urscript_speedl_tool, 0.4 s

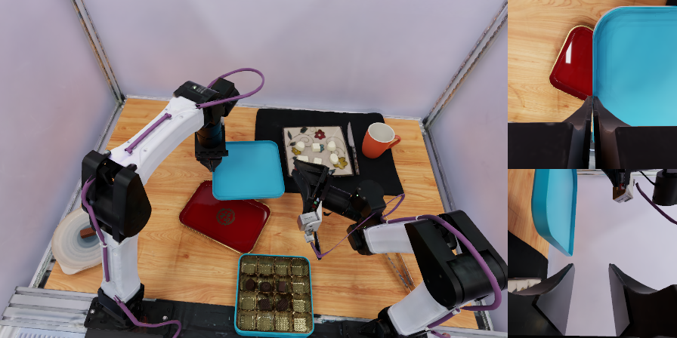R 127 658 445, -90 -1 44, 1 -100 -2, 43. L -92 681 475, -5 97 23, 100 3 8, 2. Camera 847, 2 83 56, 100 -3 0

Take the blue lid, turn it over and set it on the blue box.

speedl(in_tool([-0.002, -0.001, 0.000, -0.01, 0.00, 0.00]), a=5) # right
rq_move(123) # right
speedl(in_tool([0.000, 0.003, 0.001, 0.00, -0.01, 0.00]), a=5) # left
rq_move(255) # left
